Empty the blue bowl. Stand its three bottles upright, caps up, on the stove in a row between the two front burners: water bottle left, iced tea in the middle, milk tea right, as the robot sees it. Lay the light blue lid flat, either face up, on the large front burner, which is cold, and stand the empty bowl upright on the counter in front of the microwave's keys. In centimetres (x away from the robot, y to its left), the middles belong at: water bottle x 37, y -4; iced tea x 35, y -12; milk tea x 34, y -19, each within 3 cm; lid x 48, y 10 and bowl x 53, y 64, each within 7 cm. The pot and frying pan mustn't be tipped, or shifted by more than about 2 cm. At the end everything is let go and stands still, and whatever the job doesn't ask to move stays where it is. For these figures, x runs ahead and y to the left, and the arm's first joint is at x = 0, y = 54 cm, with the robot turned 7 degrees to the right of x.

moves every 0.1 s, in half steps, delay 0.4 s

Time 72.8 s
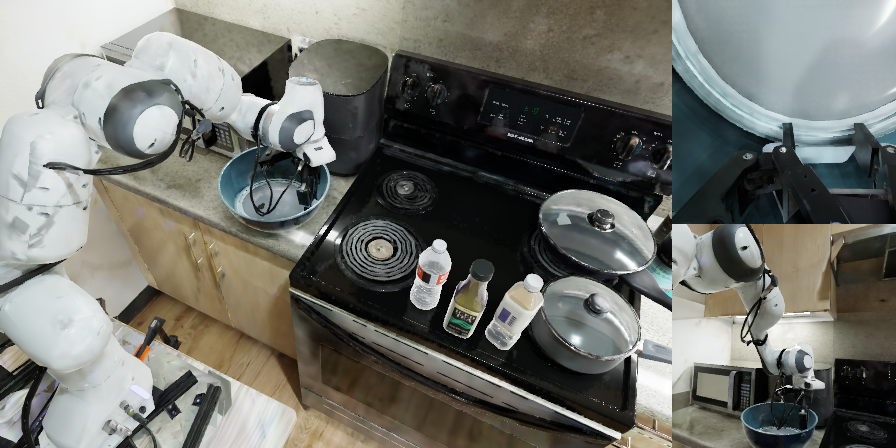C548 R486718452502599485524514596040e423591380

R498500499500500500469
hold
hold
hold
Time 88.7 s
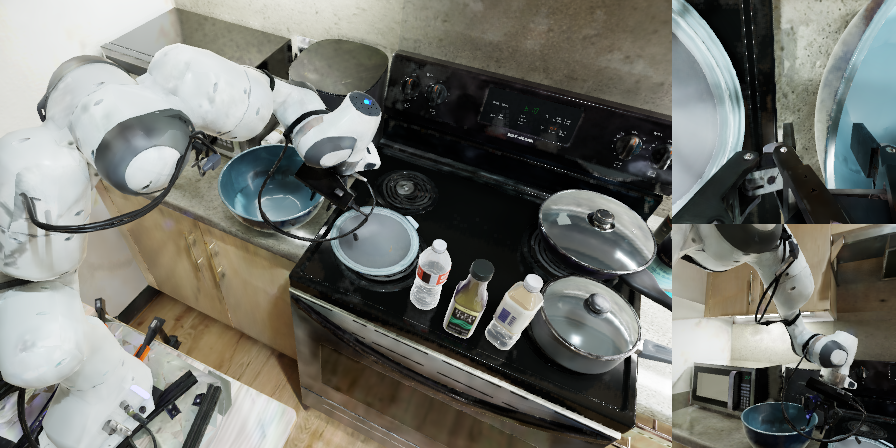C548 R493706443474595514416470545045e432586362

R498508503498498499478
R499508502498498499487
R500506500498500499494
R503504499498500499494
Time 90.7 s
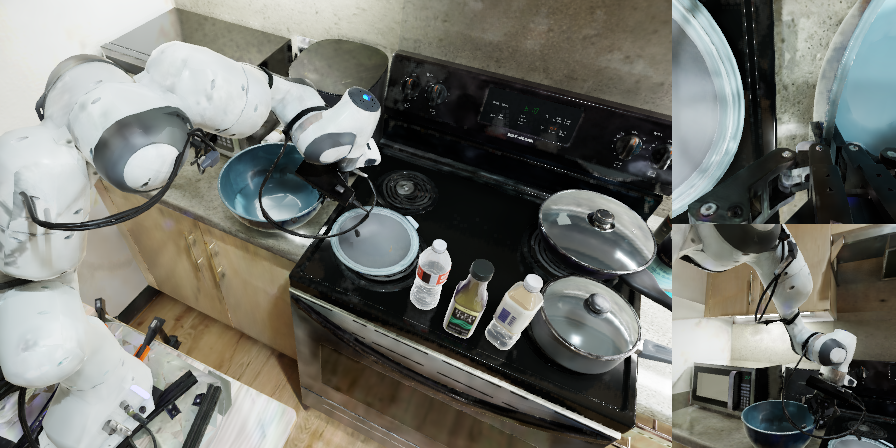C548 R494704444476596515415472545005e432585363

R497488498
hold
R500506500
R500508500
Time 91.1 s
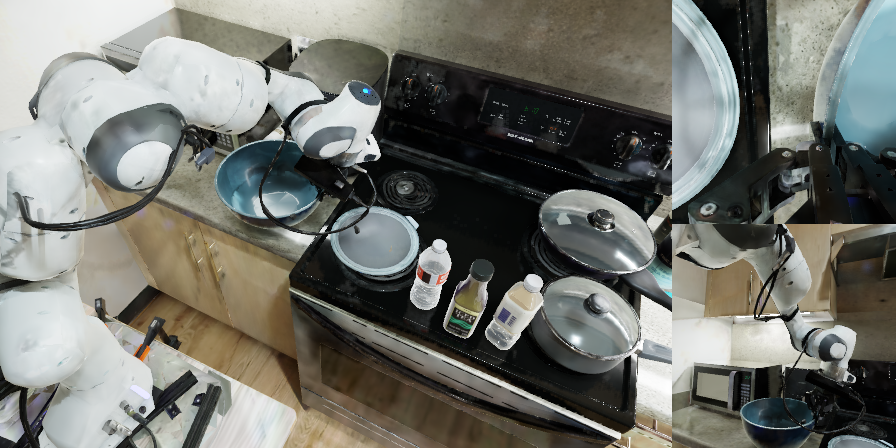C548 R493700444475596514415471544005e430584362

R500508500
R500508500
R500508500
R502506501
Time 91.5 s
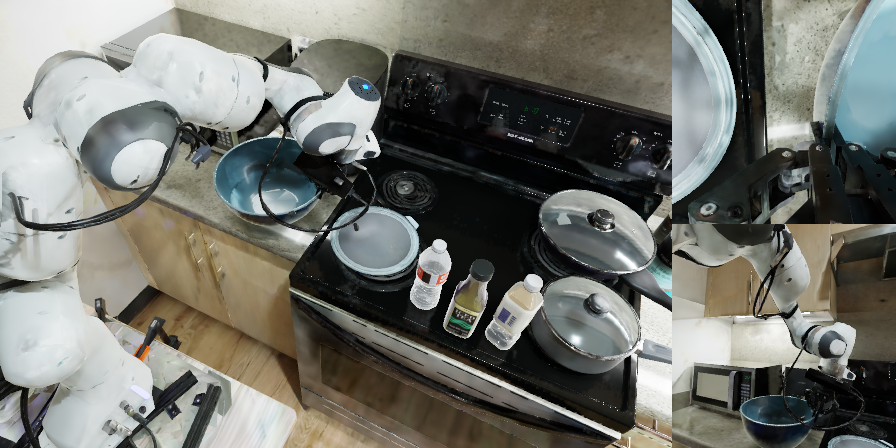C548 R493698444474596514415471544005e429584361

R502504501
R501502503
hold
R502500504
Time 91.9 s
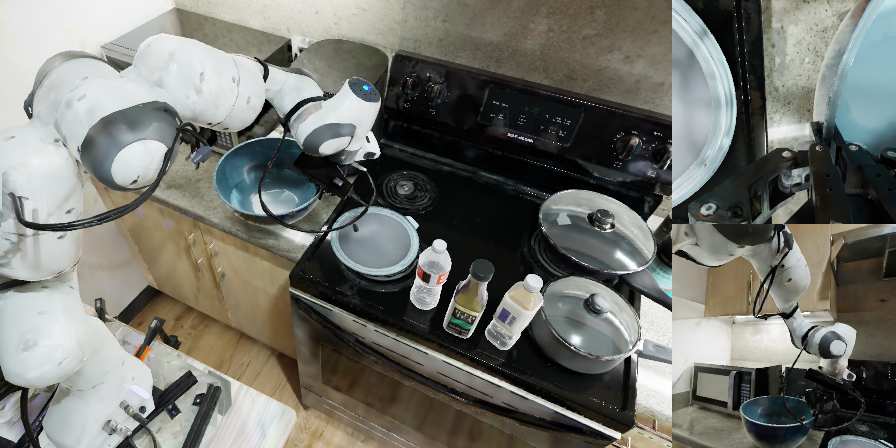C548 R492699443474596514415471545005e430584361

R502500504
R475498511
R449496517
R425496522
R413492520
R407490514502500497494
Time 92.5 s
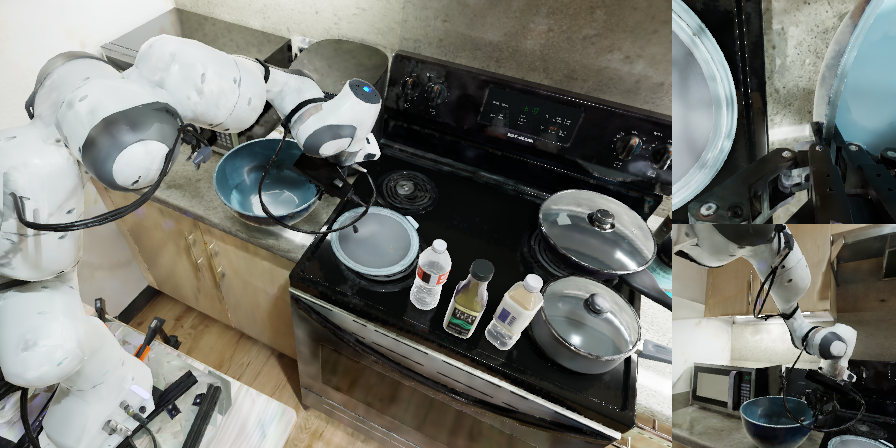C548 R492699443474595514416470545005e430584362

R406486508
R407488502501502494494
R408488501499502493494
R408490501499502493494
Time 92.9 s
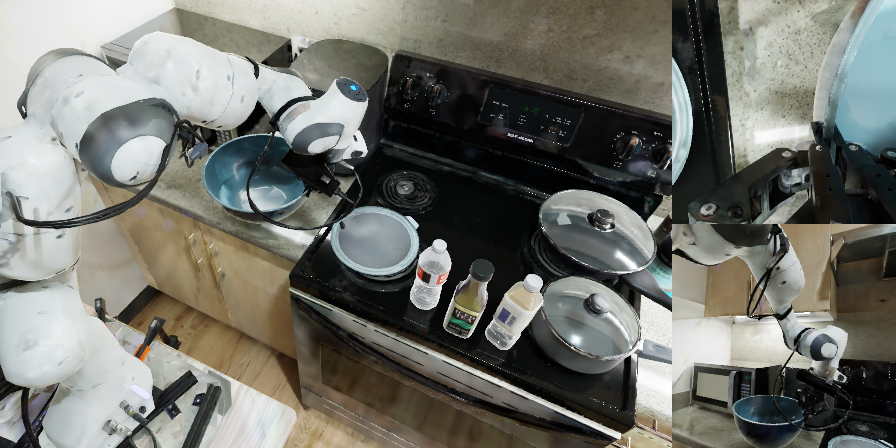C548 R483700448472595514416468544005e427583362

R408492503499502493494
R408494503499502493494
R411496503499502493494
R411496503500502491494
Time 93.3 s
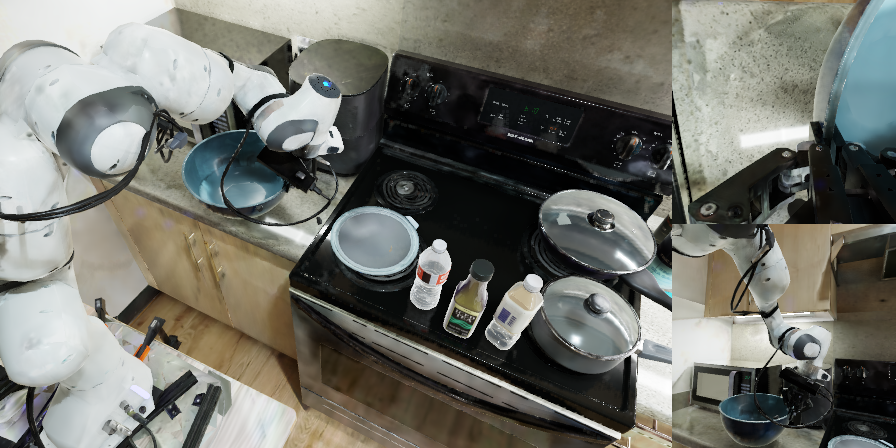C548 R469700451471595515416468544005e421579361

R416498503500502491494
R439494498500502491494
R448496498499502493494
R458498497501502494494
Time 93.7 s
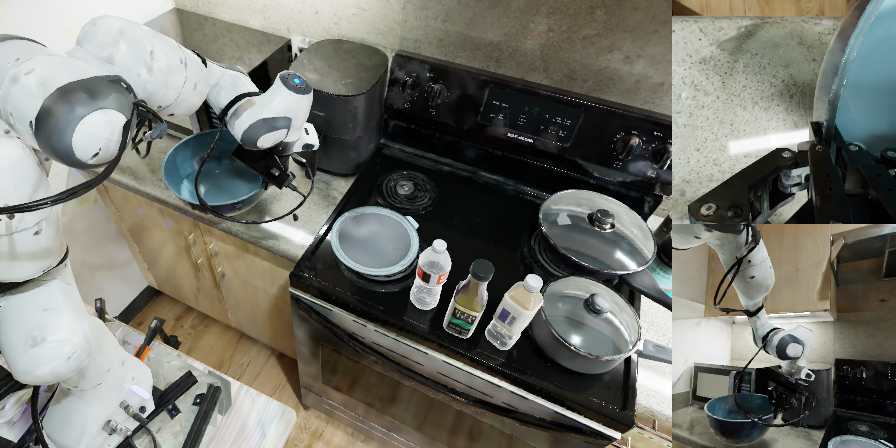C548 R456701454472595514416468544005e415577361

R462500499
R465500501
R475496500
R486500497
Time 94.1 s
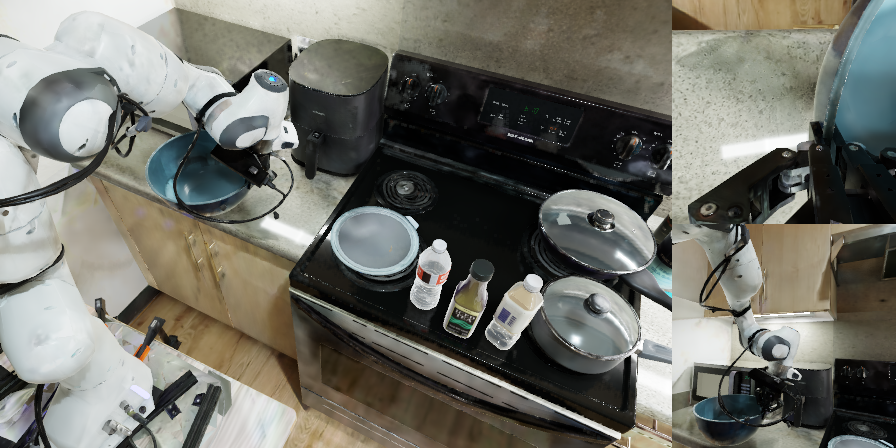C548 R445702455473595514415470544005e411575360

R494502494
R498506495
R498506495
R499508497
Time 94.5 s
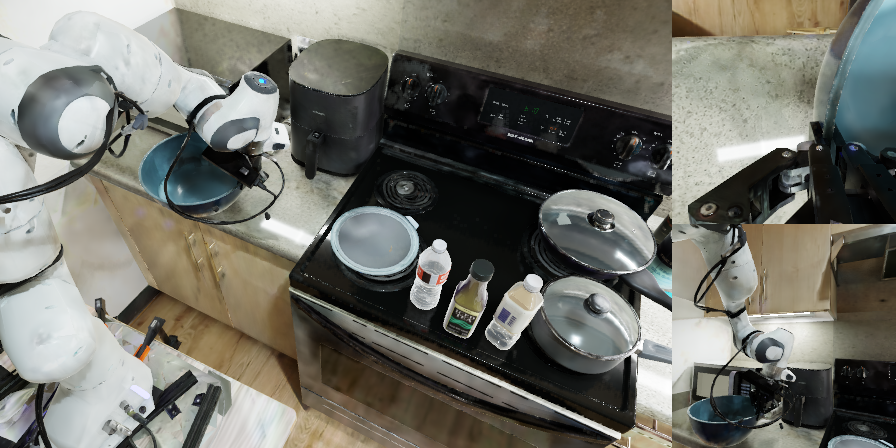C548 R441703456473595514416470544005e410575361

R498510499
R499510502
R499510502
R498508503
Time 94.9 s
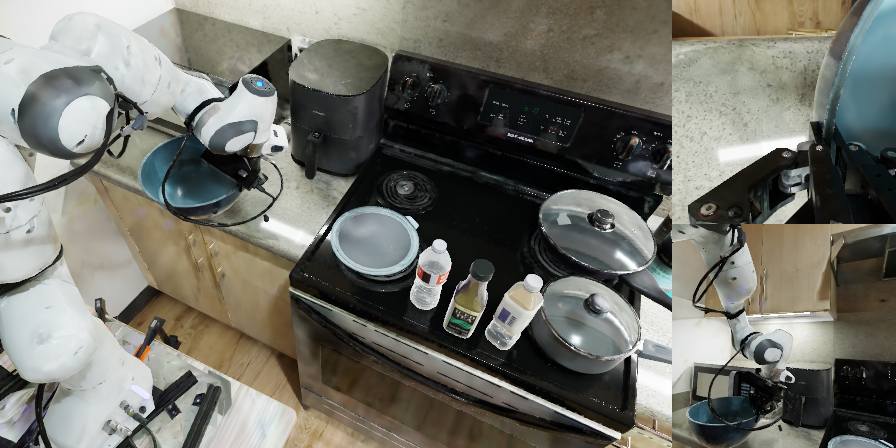C548 R440705455474595514416470545005e410575361

R500504504
R500502504
R500500504
R500500504
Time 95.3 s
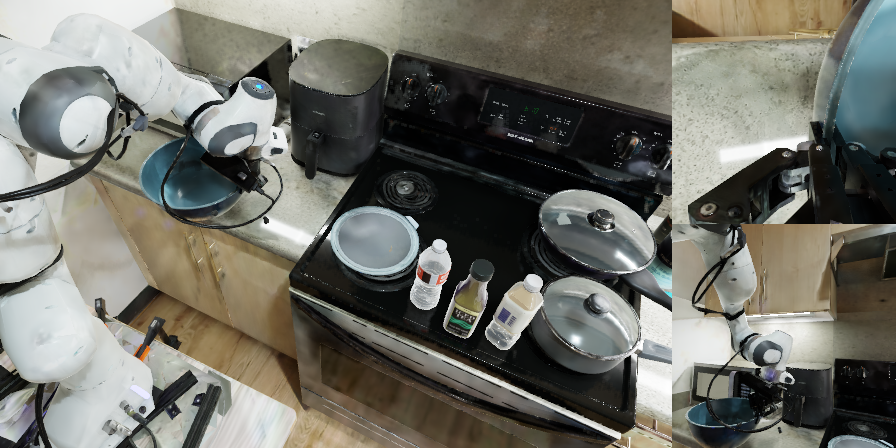C548 R440706455474596514416471545005e410575361

hold
hold
hold
R502502497
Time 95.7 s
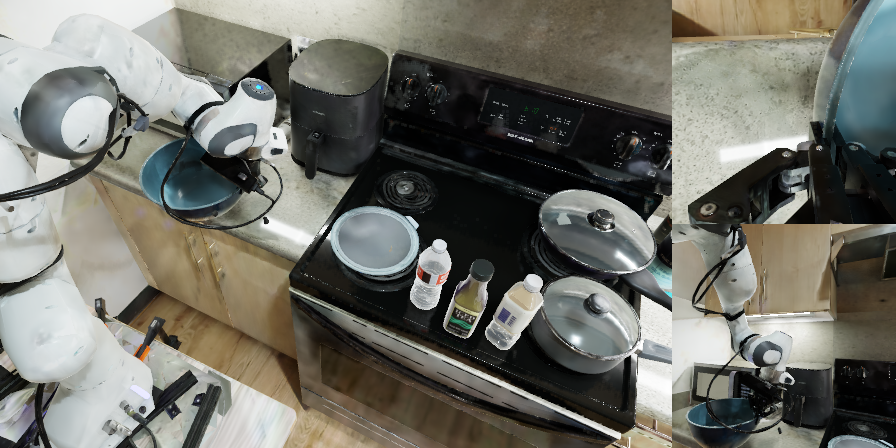C548 R440706455474596514415471545005e410575361

R502500497
R500500496
R500500496
R500500496
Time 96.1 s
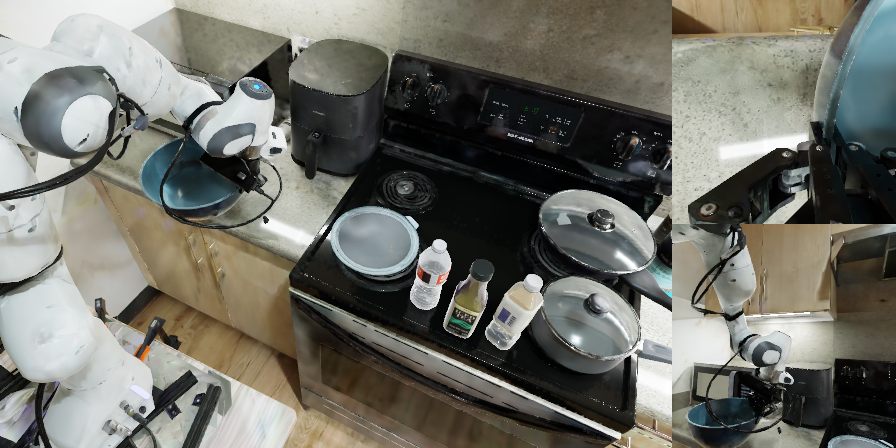C548 R440706456475596515415471544005e410575361

R500500496500500500534
R500500496500500500534
R500500496500500500532
R499498497500498500523
R500496500500498500514
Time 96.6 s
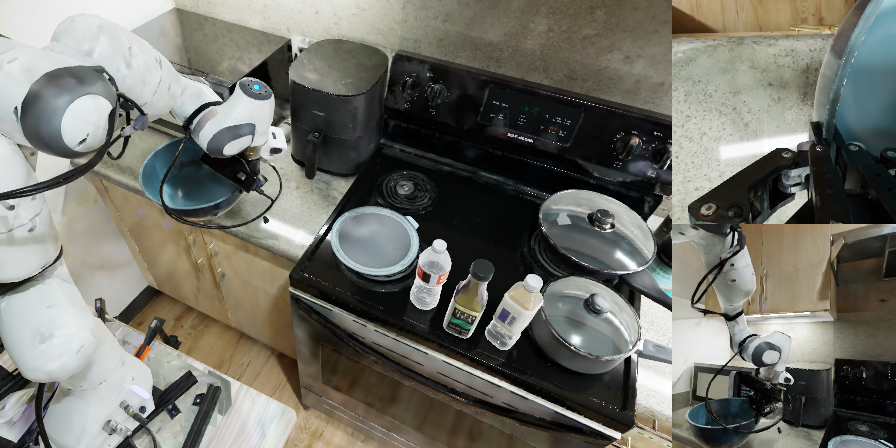C548 R440706456475596515415471545006e410575361

R500496500500498500505
hold
hold
hold
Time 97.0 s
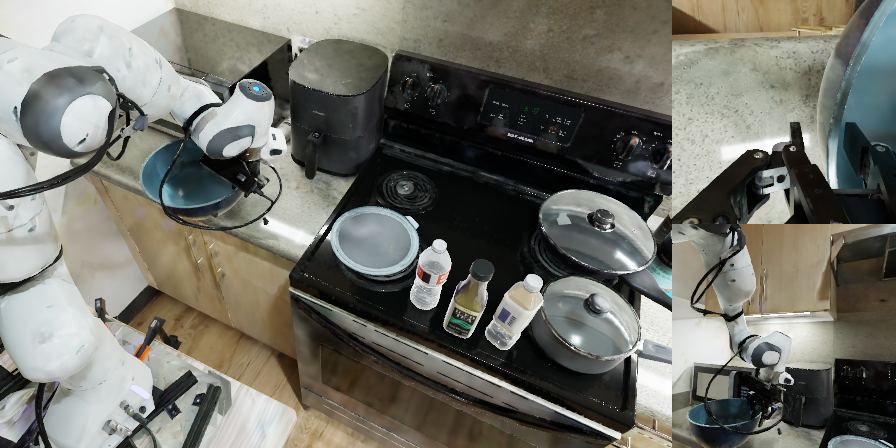C548 R440707455476596515415471545037e410575361

hold
hold
hold
hold
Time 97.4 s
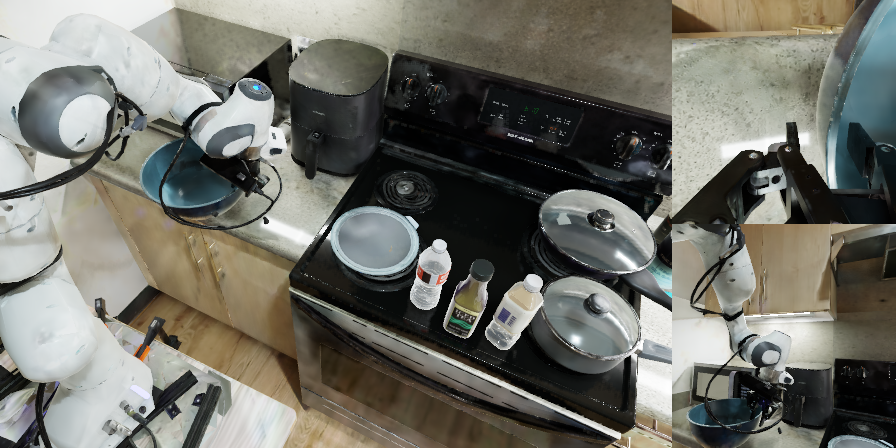C548 R440706456476596515415472545040e410575361

R505474496
R511450493
R517426487
R523410483
R524406477
R523408472
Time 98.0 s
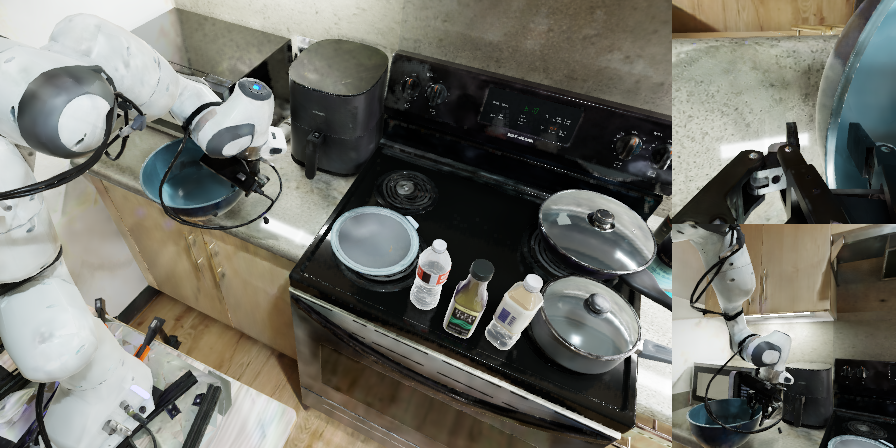C548 R440706455476596515415472544040e409575360

R520412468
R517414466
R514440476
R510464487
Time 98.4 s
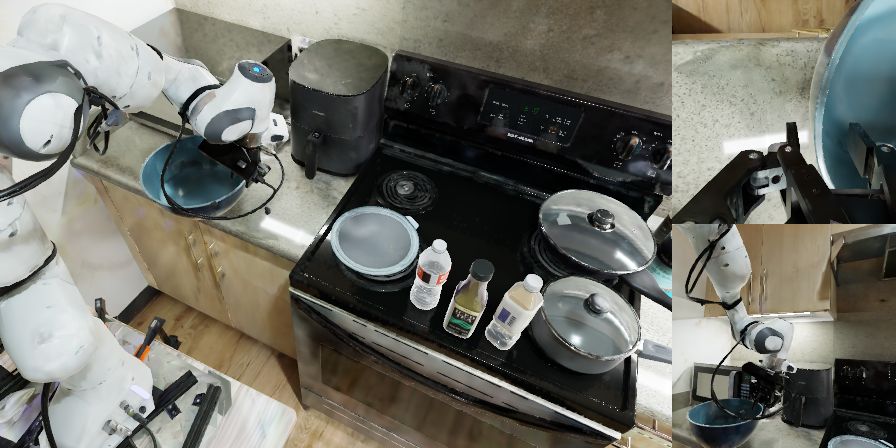C548 R443694453476596514415472544040e404572355

R506486497
R504498500
R504502500
R506502501
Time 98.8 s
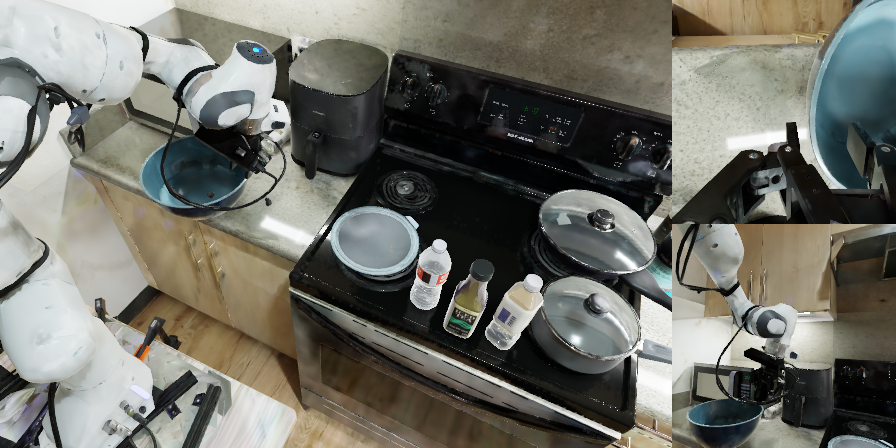C548 R445683448476596515415472544040e398570350

R505502503
R504502505
R501502507
R501502507
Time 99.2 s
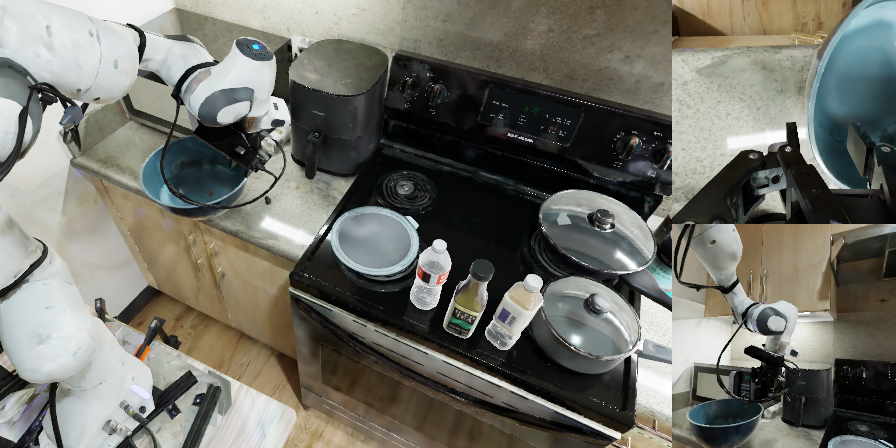C548 R445681447476596515415472544040e397569349

R501500507
R502500505
hold
hold
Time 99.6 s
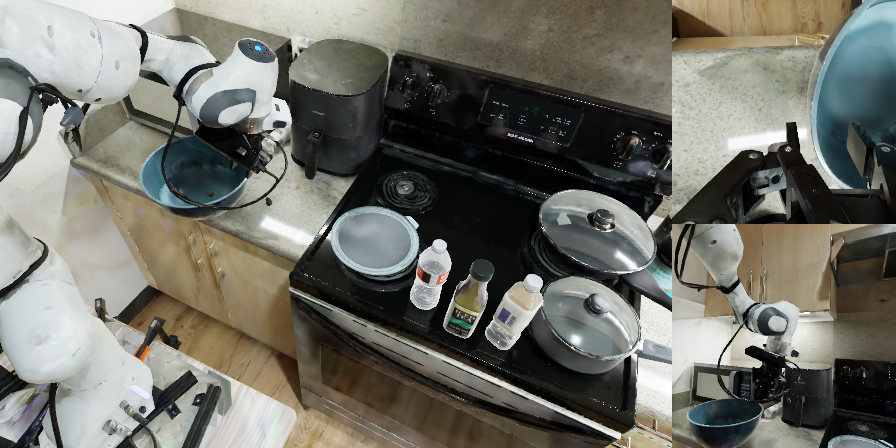C548 R445682447476596515415472544040e397569349

hold
hold
hold
hold
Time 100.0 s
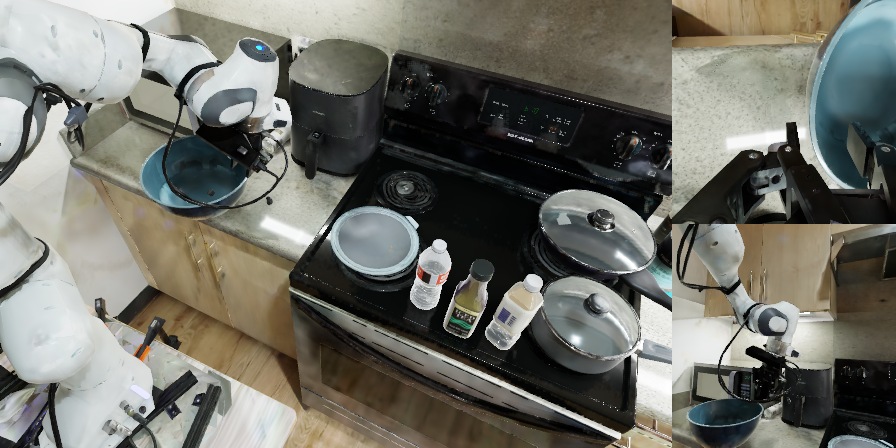C548 R445682448475596515415471544040e398570349

hold
hold
hold
hold
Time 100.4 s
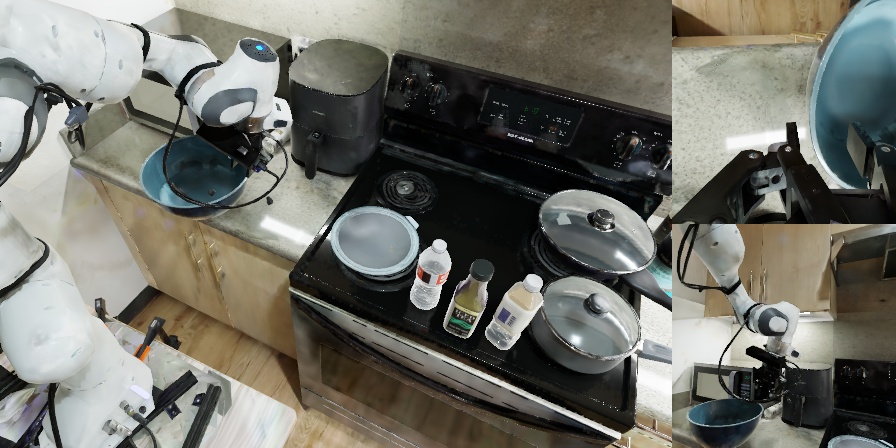C548 R445682448475596515415471544040e398570349

hold
hold
hold
hold
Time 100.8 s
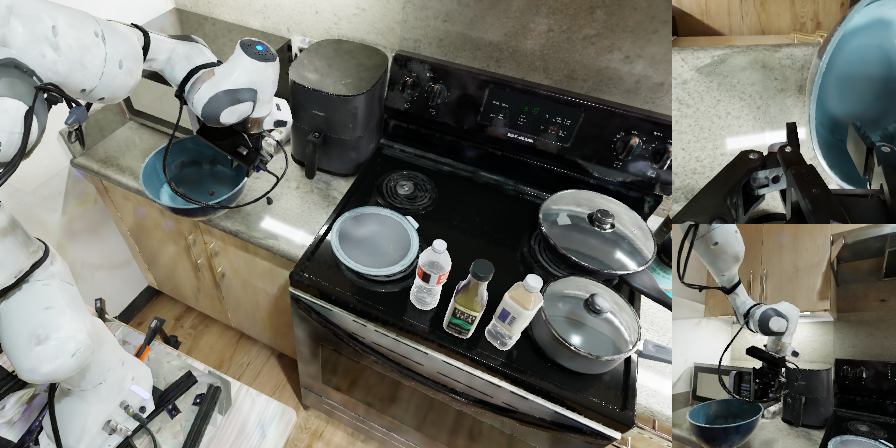C548 R445682448475596515415471544040e398570349

hold
hold
hold
hold
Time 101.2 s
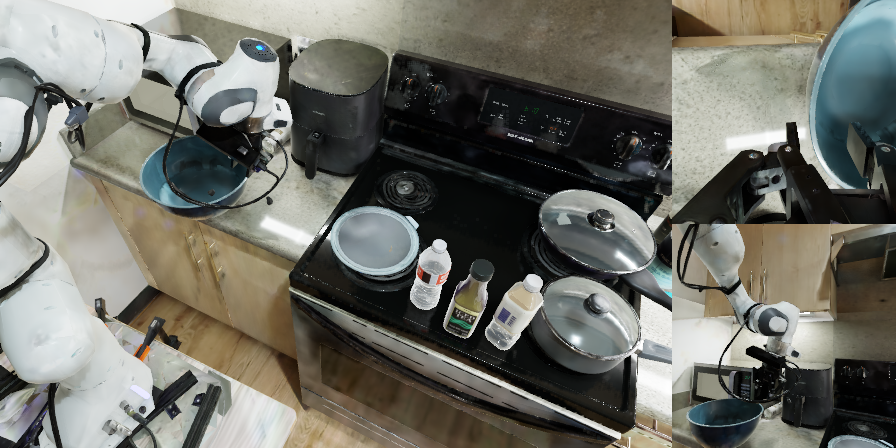C548 R445682448475596515415471544040e398570349

done
